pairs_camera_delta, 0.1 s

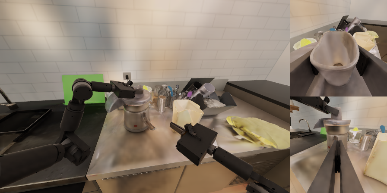R 135 142 460, -62 -30 72, 78 -30 55, 0. L -39 -37 591, 78 4 63, 56 40 -72, 44. Base. Head 11 28. Camera 544, 1 -88 -48

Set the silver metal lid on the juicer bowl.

R: position x=+0 y=+0 z=+0 | L: position x=+0 y=+2 z=+1 rotation rx=-0.5 ry=-0.2 rz=+0.5 grip=-44
